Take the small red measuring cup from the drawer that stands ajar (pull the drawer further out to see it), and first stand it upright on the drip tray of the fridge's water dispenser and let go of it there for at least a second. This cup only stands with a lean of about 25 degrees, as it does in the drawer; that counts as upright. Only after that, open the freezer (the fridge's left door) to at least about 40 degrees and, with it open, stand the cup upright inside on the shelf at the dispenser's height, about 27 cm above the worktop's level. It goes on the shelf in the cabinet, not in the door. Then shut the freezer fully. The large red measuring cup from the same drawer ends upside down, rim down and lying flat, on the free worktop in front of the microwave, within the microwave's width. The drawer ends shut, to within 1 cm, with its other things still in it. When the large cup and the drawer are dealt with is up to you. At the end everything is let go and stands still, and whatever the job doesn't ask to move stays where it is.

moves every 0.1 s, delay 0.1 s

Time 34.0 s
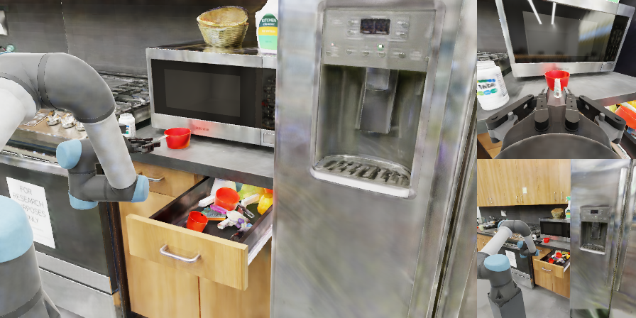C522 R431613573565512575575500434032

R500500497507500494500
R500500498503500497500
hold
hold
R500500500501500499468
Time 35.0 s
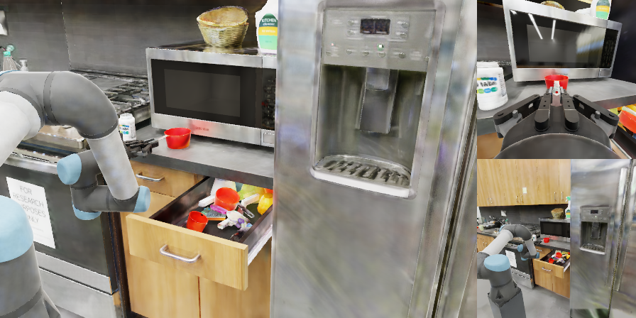C522 R431613572566500575575500434014

R500495500500500500486
R500491500500500500486
R500485500
R500479500
R500481500492500492490
R500485500485500484490
R500489501471500469490
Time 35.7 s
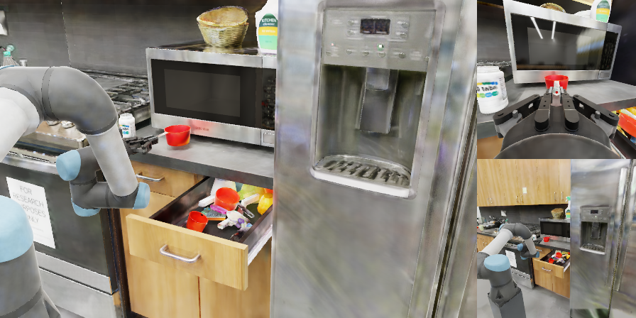C522 R431610572566500575575497434014

R500493501460500457490
R500494501449500446490
R500495500442500439490
R500495500438500434490
R500496500435500431490
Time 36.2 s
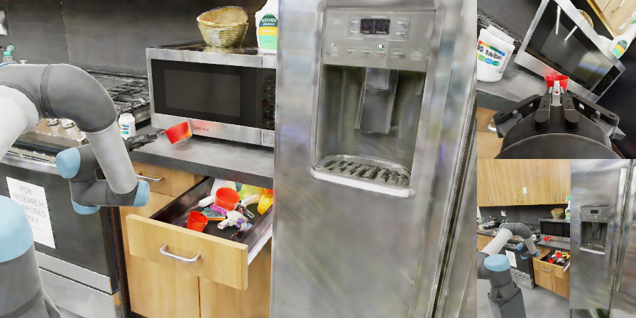C522 R431609572566501575560440447014

R500496500433500429490
R500496500431500427490
R500496500429500425490
R500496500427500422490
R500496500424500420490
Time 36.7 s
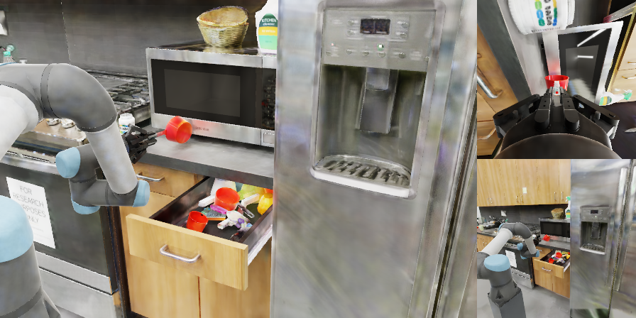C522 R431609572566501575503400498014

R500496500422500418490
R500496500423500419490
R500496500424500420490
R500496500430500426490
R500496501436500433490
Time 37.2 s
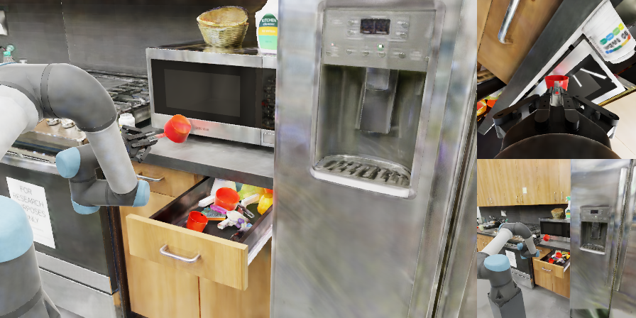C522 R431608572567501575444434550014

R500496501451500448490
R500496501465500462490
R500496500478500476490
R500496500489500487490
R500496500495500494490
